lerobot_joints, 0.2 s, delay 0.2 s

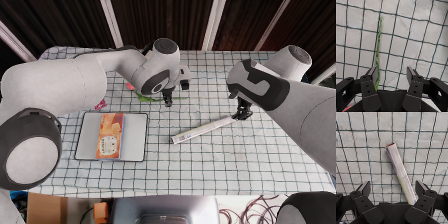R joints 2 13 -8 -125 21 135 20, 549 -269 146, 0 23 -97, -100 -6 -2, 80. L joints 11 41 -38 -102 33 131 -10, 606 0 82, 0 0 -100, -97 -23 0, 52. Camera 188 -27 865, 41 2 -91, 6 -100 0
{"right_j1.pos": 2.3, "right_j2.pos": 12.9, "right_j3.pos": -8.5, "right_j4.pos": -125.3, "right_j5.pos": 21.3, "right_j6.pos": 134.9, "right_j7.pos": 19.9, "right_grip.pos": 94, "left_j1.pos": 11.2, "left_j2.pos": 41.2, "left_j3.pos": -38.5, "left_j4.pos": -101.5, "left_j5.pos": 32.8, "left_j6.pos": 131.4, "left_j7.pos": -10.2, "left_grip.pos": 62}

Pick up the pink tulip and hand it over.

{"right_j1.pos": 2.7, "right_j2.pos": 16.1, "right_j3.pos": -6.7, "right_j4.pos": -120.8, "right_j5.pos": 24.8, "right_j6.pos": 132.3, "right_j7.pos": 21.3, "right_grip.pos": 94, "left_j1.pos": 12.5, "left_j2.pos": 42.1, "left_j3.pos": -37.8, "left_j4.pos": -99.2, "left_j5.pos": 32.3, "left_j6.pos": 129.9, "left_j7.pos": -5.8, "left_grip.pos": 62}
